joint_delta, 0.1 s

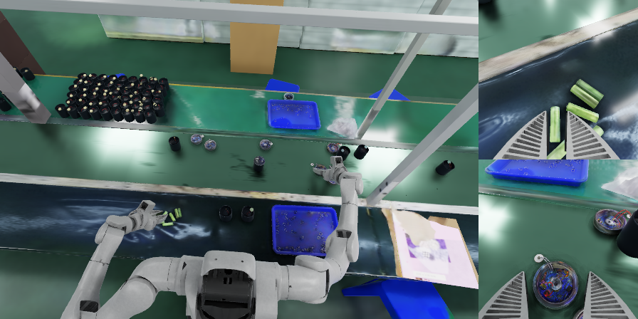R joints -46 -38 -1 -70 8 -50 37, 686 -467 29, 66 13 -74, 20 -98 0, 85. L joints 119 42 -38 -132 -24 54 -38, 355 367 26, 50 -28 -82, -47 -88 1, 25. Camera -129 -20 1301, 55 2 -83, 6 -100 2

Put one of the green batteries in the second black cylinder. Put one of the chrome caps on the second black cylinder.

R510508491525496516498500 L499501508508507488505501
